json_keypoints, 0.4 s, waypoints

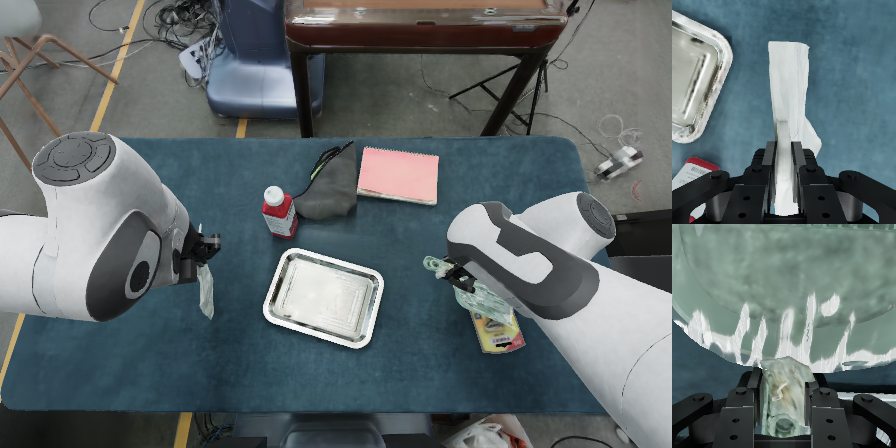R 450 -282 126, 6 31 -95, -97 25 2, 22. L 437 204 257, 1 3 -100, -13 99 3, 9. Camera 244 -38 860, 39 -1 -92, -2 -100 0
{"right": {"points": [442.8, -319.4, 240.2, 470.4, -287.6, 125.8, 429.6, -277.1, 126.7]}, "left": {"points": [435.3, 200.7, 376.4, 434.8, 218.7, 256.9, 438.6, 189.9, 256.1]}}

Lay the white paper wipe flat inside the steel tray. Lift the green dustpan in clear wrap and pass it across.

{"right": {"points": [434.6, -314.2, 244.9, 454.9, -279.9, 131.2, 435.5, -274.7, 131.1]}, "left": {"points": [444.1, 160.7, 377.2, 446.6, 170.3, 257.2, 441.6, 151.0, 257.2]}}
